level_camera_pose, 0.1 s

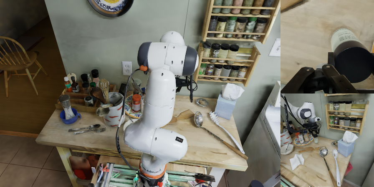R 197 879 1026, 0 100 0, -100 0 -9, 50. Camera 979, 0 64 77, 100 0 0
R549720507500600500400500491050

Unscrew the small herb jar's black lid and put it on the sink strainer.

R549723504499600499419499441010
